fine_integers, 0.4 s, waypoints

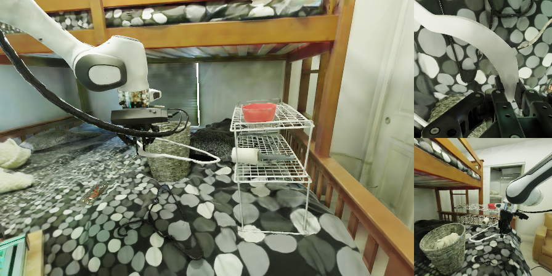R 429 166 267, 7 21 -98, -94 35 1, 18. Camera 226 -487 511, 57 77 -30, 80 -60 -1
42854,16588,26716,-16849,24344,1964,1769

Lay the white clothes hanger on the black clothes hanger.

42849,16139,8746,-16417,24405,1945,0
